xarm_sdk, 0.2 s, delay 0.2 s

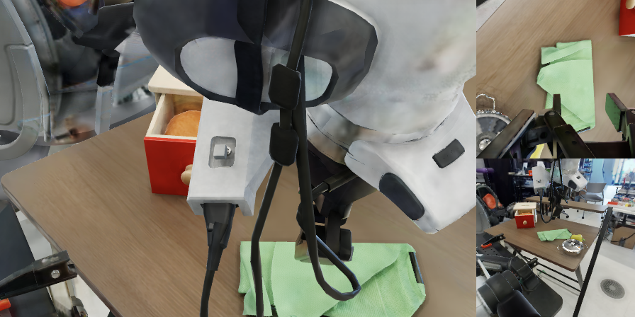R 550 -4 158, 10 43 -90, 49 76 42, 51. Camera 308 -349 527, 36 72 -59, 89 -45 0
arm.set_servo_cartesian([550.2, -4.4, 158.1, 155.0, -7.7, 150.6])
arm.set_gripper_position(487)

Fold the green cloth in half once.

arm.set_servo_cartesian([540.4, -2.8, 159.6, 155.1, -9.1, 151.2])
arm.set_gripper_position(477)
